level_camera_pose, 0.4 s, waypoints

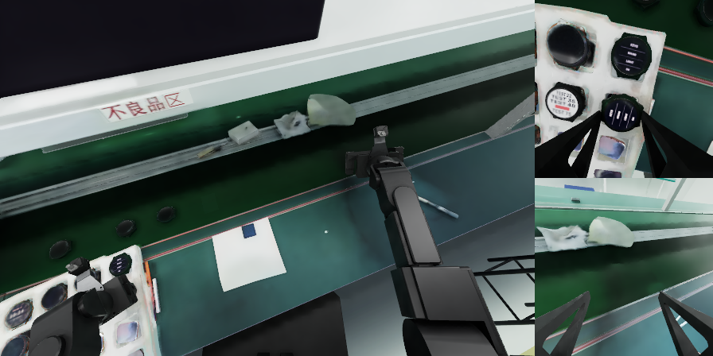R 294 519 386, 8 54 84, 99 -16 0, 99. L -352 578 11, -15 97 20, 81 0 58, 58. Base. Camera 647, -1 86 50, 100 1 0
R574630347508554584599484500099 L412644253485597520581500558058 B500500500

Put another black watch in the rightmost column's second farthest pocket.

L412646252485597520581501558042
